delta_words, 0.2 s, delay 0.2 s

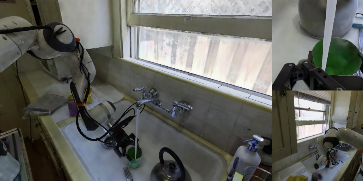R 4 648 505, 68 45 -58, -64 -3 -77, 76. Camera 547, 0 47 89, 100 -1 0

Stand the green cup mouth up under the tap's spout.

R right 5 down 3 away 14 ccw 2 tipright 2 close 40
